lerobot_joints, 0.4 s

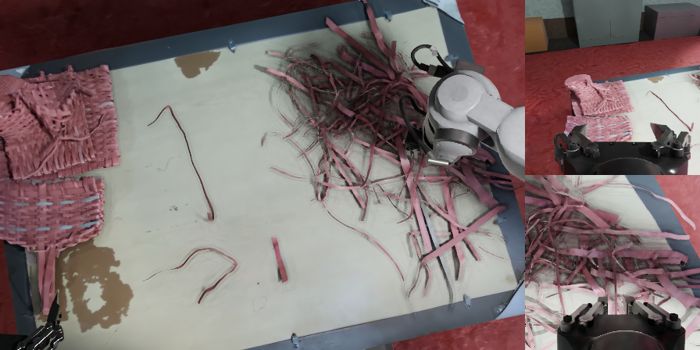R joints -11 30 -48 95 149 -22 67, 405 -305 53, 0 0 -100, -49 -87 0, 20. L joints 120 -72 -69 -137 -28 29 29, 297 324 239, 79 -21 -57, -25 -97 2, 88. Camera 133 24 1358, 23 -5 -97, -20 -98 0
{"right_j1.pos": -11.2, "right_j2.pos": 30.1, "right_j3.pos": -47.8, "right_j4.pos": 95.0, "right_j5.pos": 148.9, "right_j6.pos": -22.2, "right_j7.pos": 67.1, "right_grip.pos": 23, "left_j1.pos": 120.1, "left_j2.pos": -71.5, "left_j3.pos": -69.3, "left_j4.pos": -136.7, "left_j5.pos": -27.7, "left_j6.pos": 29.0, "left_j7.pos": 29.2, "left_grip.pos": 100}

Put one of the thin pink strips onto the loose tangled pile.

{"right_j1.pos": -10.6, "right_j2.pos": 29.4, "right_j3.pos": -47.5, "right_j4.pos": 96.3, "right_j5.pos": 149.7, "right_j6.pos": -22.1, "right_j7.pos": 68.1, "right_grip.pos": 28, "left_j1.pos": 120.1, "left_j2.pos": -71.5, "left_j3.pos": -69.3, "left_j4.pos": -136.7, "left_j5.pos": -27.7, "left_j6.pos": 29.0, "left_j7.pos": 29.2, "left_grip.pos": 100}
